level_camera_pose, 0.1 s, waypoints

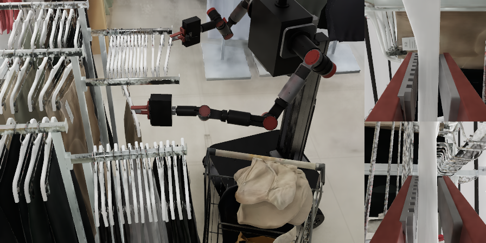R -50 1198 2031, -85 0 -53, 1 -100 -1, 13. L -200 1201 1455, -100 1 4, 1 100 0, 13. Base. Head 0 32. Camera 2384, 0 66 75, 100 0 0
R488800758415500447501400499013 L450800614400501504501600500013 B500500500 E500500

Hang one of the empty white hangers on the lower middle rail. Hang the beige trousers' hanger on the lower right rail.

R488800758415500447501400499000 L450800614400500505500600500000
